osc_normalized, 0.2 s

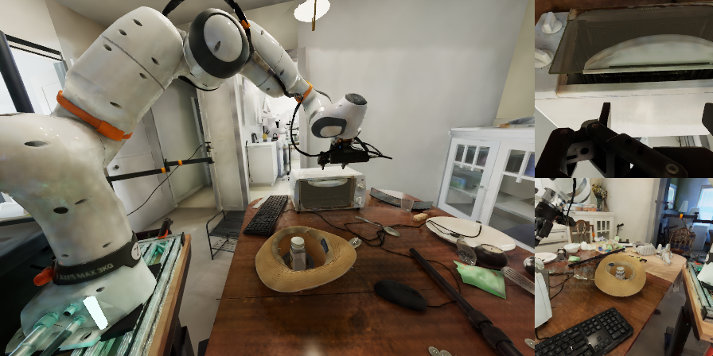R 756 305 258, 20 58 -79, -94 34 2, 89. Camera 268 -383 458, 23 93 -27, 96 -26 -8

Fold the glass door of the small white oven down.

[0.022, 0.027, -0.015, 0.003, -0.011, 0.019, -1.00]
